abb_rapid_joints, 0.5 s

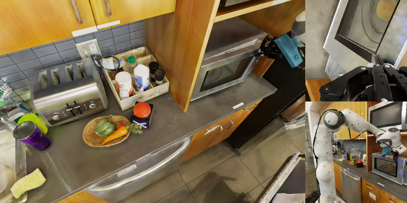R joints -33 -1 -7 -123 39 144 14, 524 -368 251, 57 0 -82, 81 14 57, 0. Camera 337 463 769, 46 -38 -81, -64 -77 0
MoveAbsJ [-32.6,-0.8,-7.2,-123.0,38.7,144.3,13.8], vmax, fine, tool0;
g_MoveTo 0.0;

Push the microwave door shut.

MoveAbsJ [-32.0,4.9,-7.0,-116.9,38.4,145.2,15.5], vmax, fine, tool0;
